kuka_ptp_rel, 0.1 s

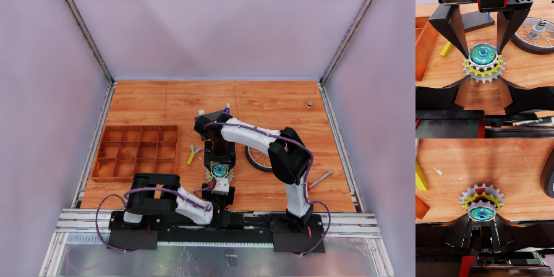R joints 51 115 90 -66 0 51, 199 -17 64, -2 -2 -100, 0 -100 2, 69. L joints -93 112 51 -18 -76 -77, 139 -13 32, 97 -9 -24, -10 -99 -2, 69. Camera -181 8 936, 51 3 -86, 2 -100 -2

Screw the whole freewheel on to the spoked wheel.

R: PTP_REL {A1 -0.20, A2 -0.30, A3 -0.79, A4 0.52, A5 -0.11, A6 2.82}
R: GRIP(28.3)
L: PTP_REL {A1 0.00, A2 0.00, A3 0.00, A4 0.05, A5 0.00, A6 0.00}
L: GRIP(27.8)
